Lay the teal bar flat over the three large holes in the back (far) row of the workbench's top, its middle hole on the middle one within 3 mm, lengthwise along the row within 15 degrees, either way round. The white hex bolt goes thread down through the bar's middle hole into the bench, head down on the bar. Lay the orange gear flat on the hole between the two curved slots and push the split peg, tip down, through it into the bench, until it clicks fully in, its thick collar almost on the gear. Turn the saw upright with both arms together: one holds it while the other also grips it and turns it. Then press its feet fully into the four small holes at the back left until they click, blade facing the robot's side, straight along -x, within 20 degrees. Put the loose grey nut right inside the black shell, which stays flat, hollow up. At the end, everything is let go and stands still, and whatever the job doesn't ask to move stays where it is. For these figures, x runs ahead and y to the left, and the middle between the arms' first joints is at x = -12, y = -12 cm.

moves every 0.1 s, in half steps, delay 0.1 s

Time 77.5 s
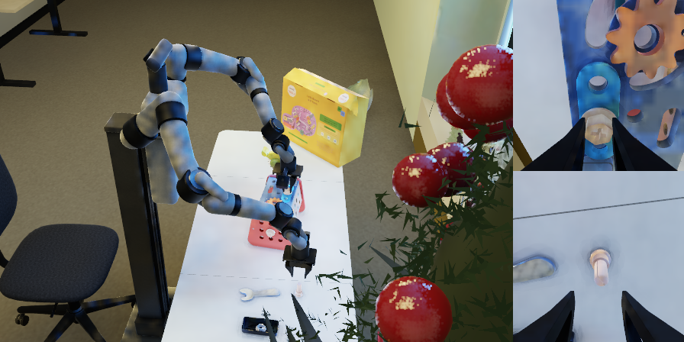C534 R531810563501600500598499481038e454714556 L524788648501600499403502525022e482695711

L504504500
L504502500
L504504500
L504502500
L504502500
L504502500
L504502500
L502502500
hold
R502508498 L502502500500500498523
R502516496 L500502500500500500523
R500522498 L500502500500500500520
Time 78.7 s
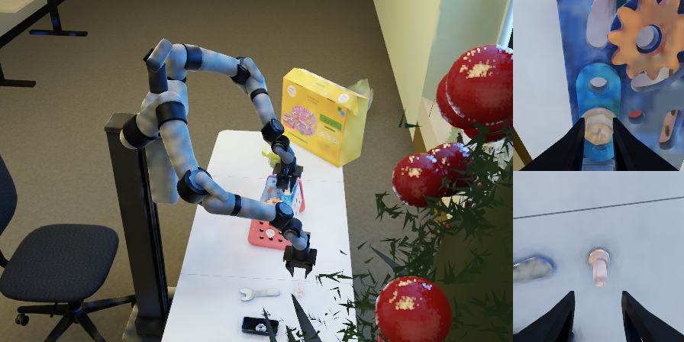C534 R532811562501600500598499481038e454714557 L524788647502600499403502525031e482695711

R500520498 L502496502
R502518500 L502496504
R504514500 L502498502
R502514500
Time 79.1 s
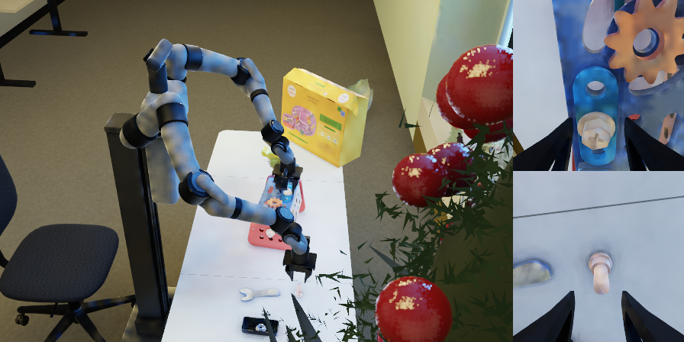C534 R531815562500600500598500481038e455716558 L524789647501600498403502525042e482696710

R502514500500498500500
R504512500
R502510500
R502510502
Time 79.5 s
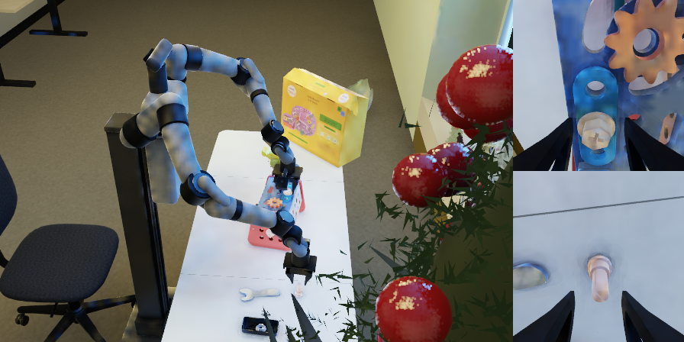C534 R532817562500600500598500481038e455718559 L524789647501600498403502525042e482696710

R502510500
R502508498
R502508500
R502510500
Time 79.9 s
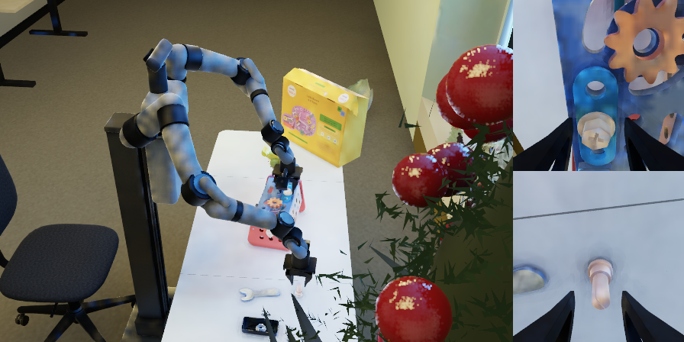C534 R532819562500600500598500481038e456719560 L524789647501600498403502525042e482696710

R502512500
R500512500
R502510500
R502508500
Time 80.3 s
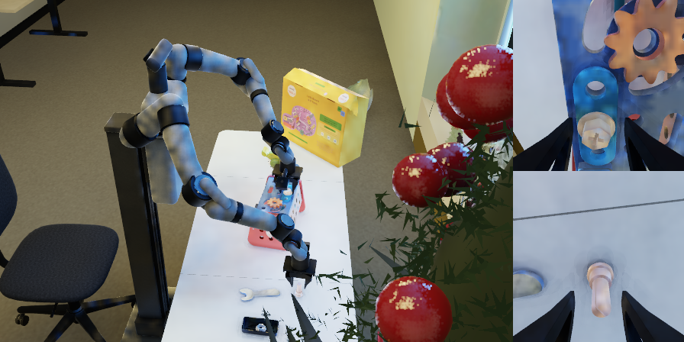C534 R531821562500600500598500481038e456720561 L524789647501600498403502525042e482696710

R502504500
R502502500500500498461
R504500500500500498461
R502500500500500498475
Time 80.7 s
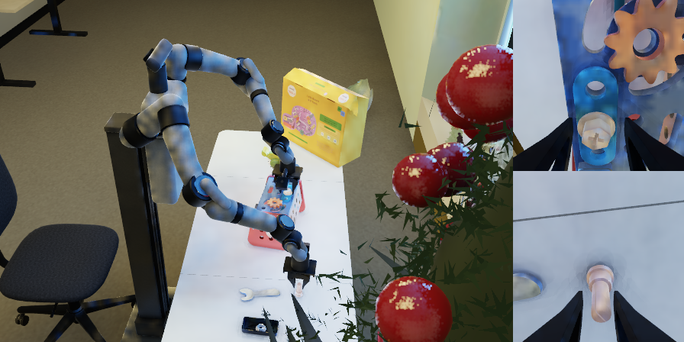C534 R532822562500600500598500481019e456721561 L524789647501600498403502525042e482696710

R502500500500500498488
R500500500500500500488
R500500500500500500488
hold
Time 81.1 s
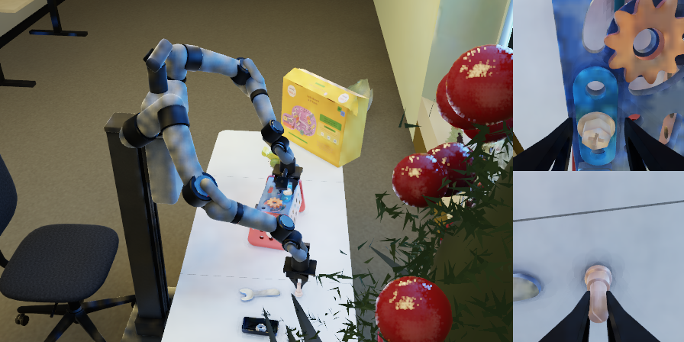C534 R532822562501600500598499481013e456721561 L524789647501600498403502525042e482696711

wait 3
L500488500
L500476500
R496482504502498500490 L492456499494500501500
R493464509506498499490 L486446503492498501500
R482448520514498501490 L476432504482494502500
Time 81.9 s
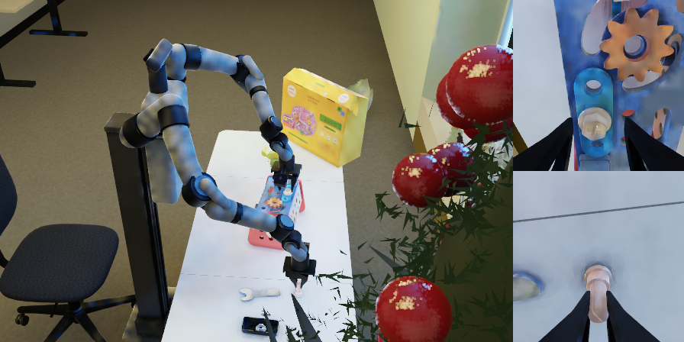C534 R531821563501600501598500482013e455720560 L522783646502600496404503527042e481693713

R478438524520498500490 L466422501474492503500
R465442534528496499490 L456416504468490501500
R454450541534494501490 L452416505466490501500
R450456547538494500490 L446416501462492502500
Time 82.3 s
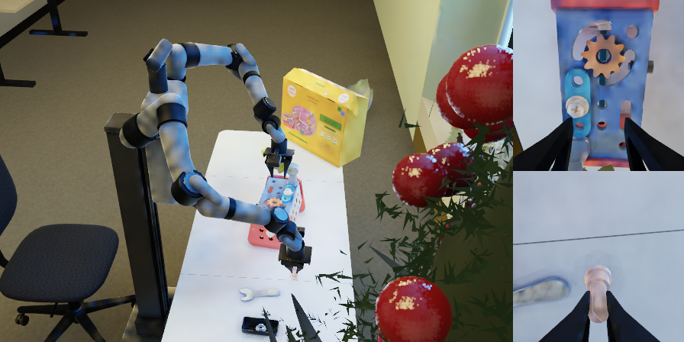C534 R527810570502598518599501485013e449713553 L514768645501597478402506522042e473687725

R449460549538494502490 L446416503462490502500
R449462549538494500490 L442420506462490504505
R455456551538494498490 L446418501462490504505
R457454551538494498490 L446418501462490504505
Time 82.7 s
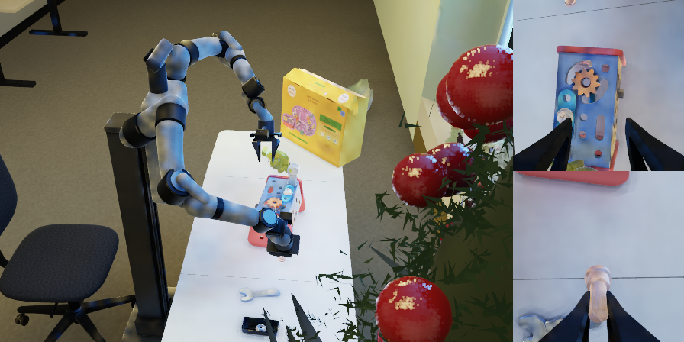C534 R517801581500590544600504491013e441708547 L503750644501588452402509515045e459680738

R455456551538494500490 L446416501462490504500
R453456551538494500490 L444420504462490502500e392438523
R453456553538492500490 L444424504464488502500e384436510
R453458553538492500490 L442444504464488502500
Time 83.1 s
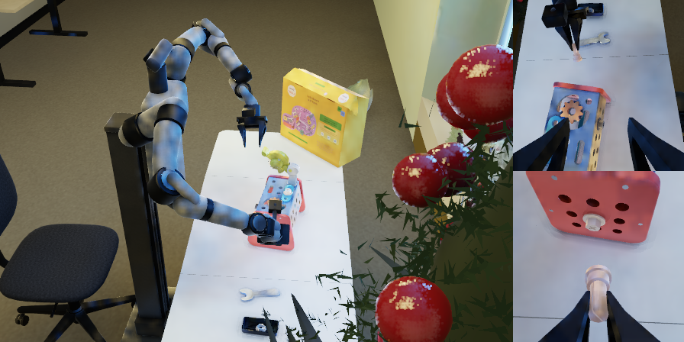C534 R509792592499574567600504497013e436706544 L490735643501572430401508507048e441671745

R449458555540492502490 L443460498462490498500
R447458556540492502490 L452512501464490502500
R449456553538492502490 L470540501464490498500
R447460556538490502490 L486576501462490502500
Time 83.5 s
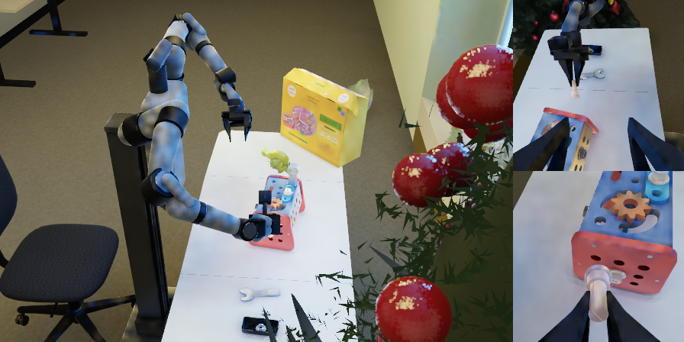C534 R501783603497554584600502502013e432706543 L479731642506551414400510498048e426668745

R445460558540490502490 L492600503462492506500
R446466560540492502490 L496606496462494506500e616586496
R444472560540492502490 L487606491461496508500e611608489
R446474560538490502490 L491598489462498504500
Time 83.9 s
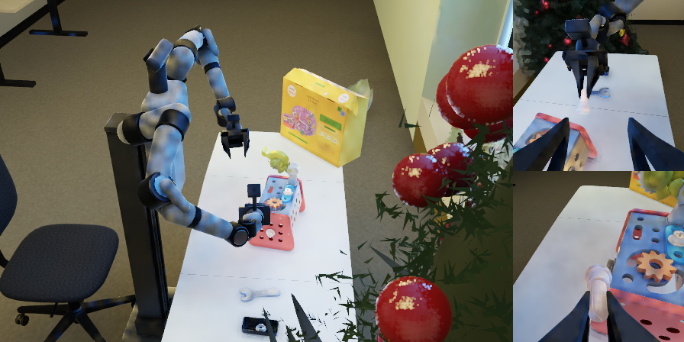C534 R492776614492529595600500508013e430709543 L479750644513527405401506488048e440681746

R446474560538490502490 L493592487462496504500
R455470555534492501490 L490580483468496505500
R464474544530494501490 L492562477474498505500
R480482524516496500490 L495530472484500502500
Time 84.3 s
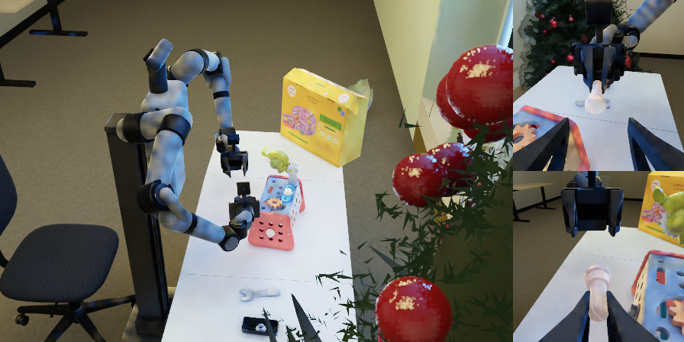C534 R483772624487506599599498513013e428715544 L479767642516506401401501484048e454703742

R491492513506496499490 L502514476492500501500
R496494504 L500502484
R498496502 L503500494
R498496502
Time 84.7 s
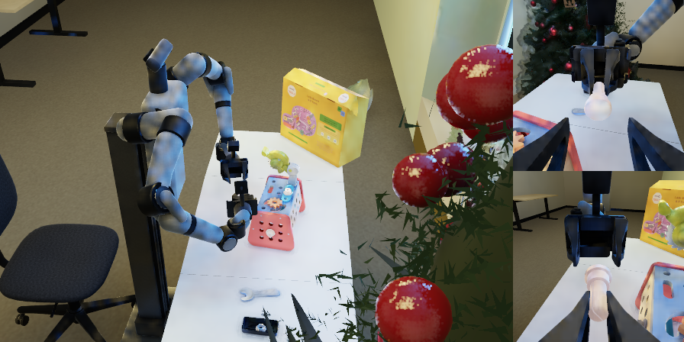C534 R481770626487502599599498513013e428717544 L479770639515500401401500485048e456711740

R498496502
R496496502
R498498502
hold
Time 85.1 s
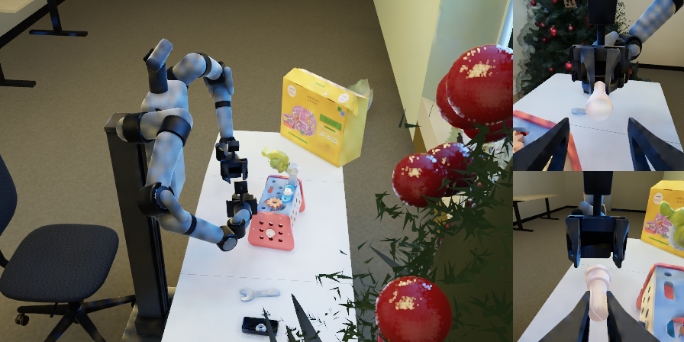C534 R481770626486502599599498514013e428717544 L479770639516500401401500484048e456711740

hold
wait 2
L501498494500500500495
L501498488498500500495
L500498484
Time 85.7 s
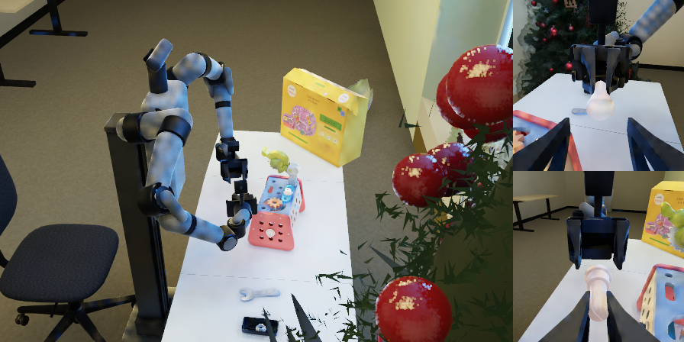C534 R481770626485501599599498515013e428717544 L479770638516500401401500484045e456712740

L498498484
L499500488
L501502488
L501500486
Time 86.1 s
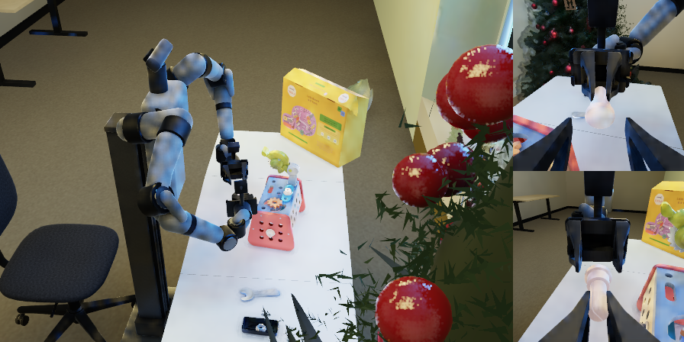C534 R481770626485501599599498515013e428717544 L479770636516499401401500484043e457713739

L499498486
L499498486
L499498486500502500500
L499500490e494512503
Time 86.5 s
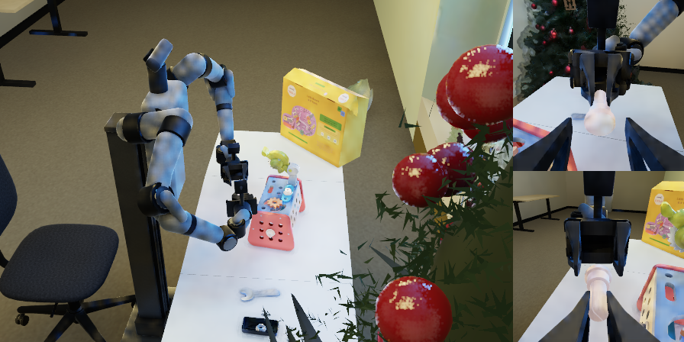C534 R481770626485501599599498515013e428717544 L479769634516499401401500484043e458714738

L499500490e494512503
L495502488
L493506493
L493504491
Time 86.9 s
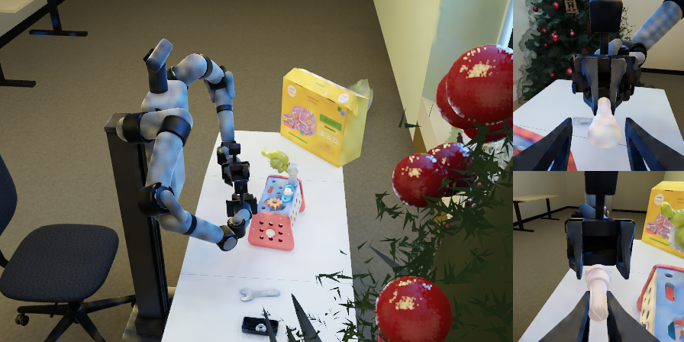C534 R481770626485501599599498515013e428717544 L481769632516498401401501483043e457715738

L493504495500502502460
L493502495500502500460
L498500496500500500470
L498500496500500500475
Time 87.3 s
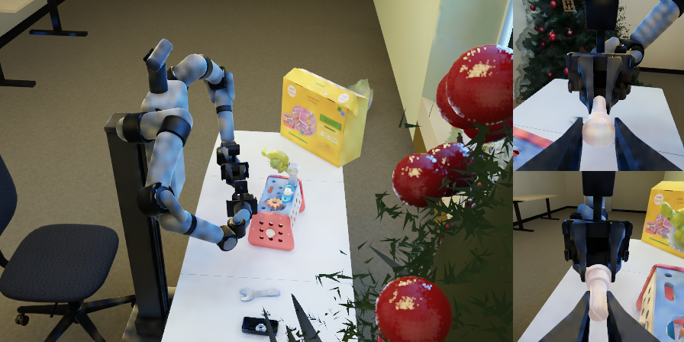C534 R481770626486501599599498514013e428717544 L480769632515498401401501485025e457716738

L498500498500500500475
L498502498500500502475
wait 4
R500500500500500500528
R500500500500500500528 L500500500
R500498500500500500523
R500498500500500500505
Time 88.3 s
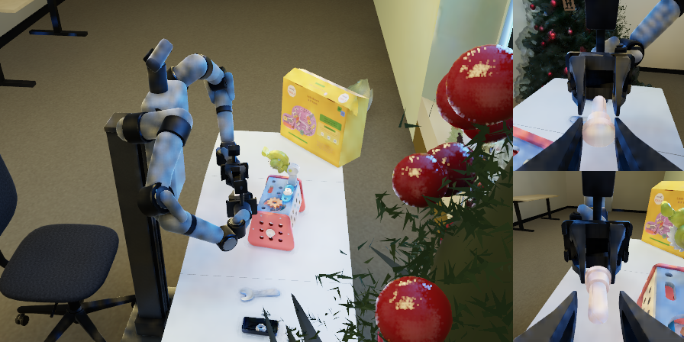C534 R481770626485502599599498515036e428717544 L479770631516498401401500484025e457716738

R504500483 L501498514500500498490
R507500467 L499498526502500498490
R506498441500502498505 L499492532510502497490
R508500421498506500505 L499486532518506496490
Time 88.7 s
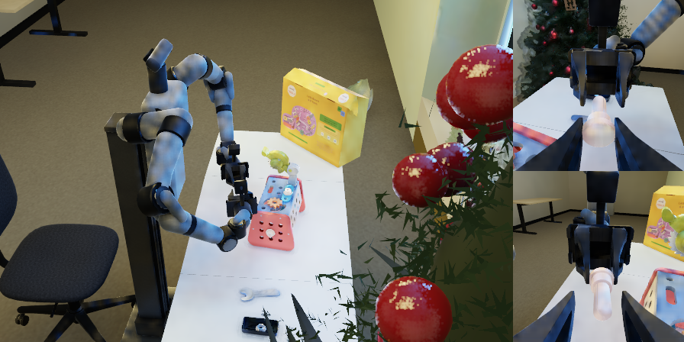C534 R481769624484499599599497516039e428717544 L479769633516499401401500484025e457714739

R498498404496512500512 L508472519527508493490
R490494400498514502510 L513468513535510492490
R483492393498516502514 L513460507537512492490
R483490391496520500510 L517460508537510490490
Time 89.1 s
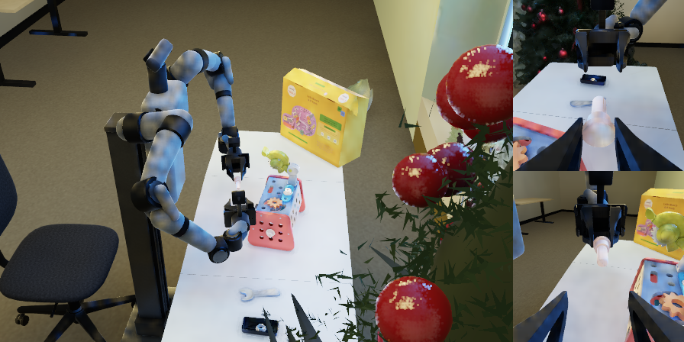C534 R481766607491499600600497509051e424710542 L479764635510518402401505491025e455700742

R483492405496518500506 L517462506537510490490
R484494421496514502500 L517464504537510492490
R488498457498506502500 L522474504539510492490
R494502482 L528482503537512492490
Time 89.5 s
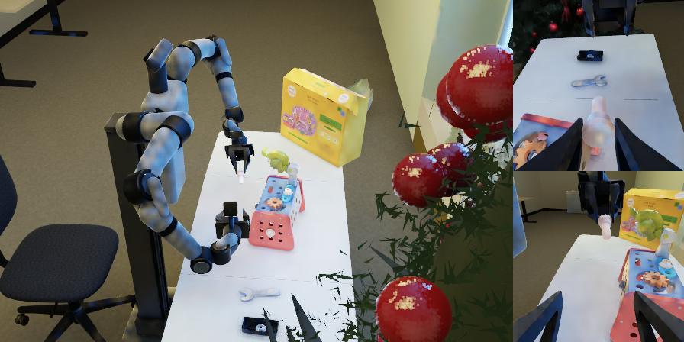C534 R478764591502500600600497498058e421704540 L482758636504542410401511500025e452685742

R497504494 L536496500537512492490
R499504494 L540504494537512490490
R499502494 L533512491535514492490
R499502494 L535516492535514492490
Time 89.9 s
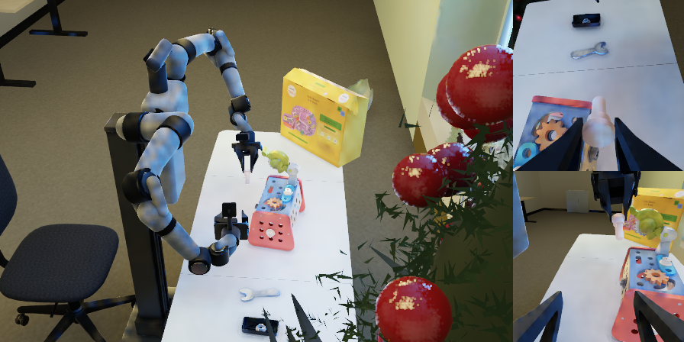C534 R478764590502500600600497498058e421703540 L488759636501565424401513510025e455679739

L540518496537512492490
L537516492537512492490
L539514492537512492490
L539516492537512492490
